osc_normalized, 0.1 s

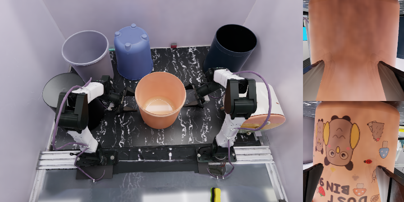R 287 -154 114, -16 79 -60, -97 -23 -5, 87. L 264 107 114, -12 -83 -55, 99 -14 -1, 87. Camera -160 20 937, 47 0 -88, -2 -100 -1

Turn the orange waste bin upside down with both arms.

[-0.004, -0.001, -0.001, 0.000, 0.000, 0.000, -1.00, 0.001, 0.001, -0.002, 0.000, 0.000, 0.000, -0.96]
